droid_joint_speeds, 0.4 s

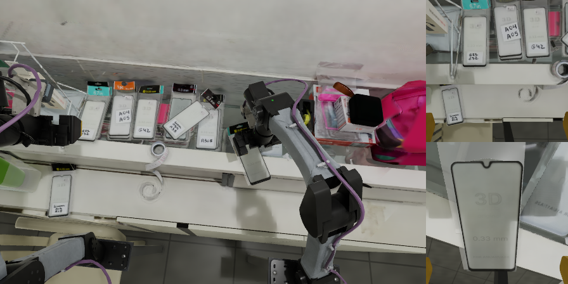R joints 25 119 101 -73 -1 1, 358 -141 89, -2 1 -100, 41 -91 -2, 93. L joints 13 77 98 -83 5 11, 277 359 308, 49 2 -87, 1 -100 -1, 93. Camera 54 -26 879, 36 2 -93, 10 -99 1

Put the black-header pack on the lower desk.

[0.00, 0.02, -0.08, 0.11, 0.00, 0.00, 0.00, 0.00, 0.00, 0.00, 0.00, 0.00, 0.00, 0.00]
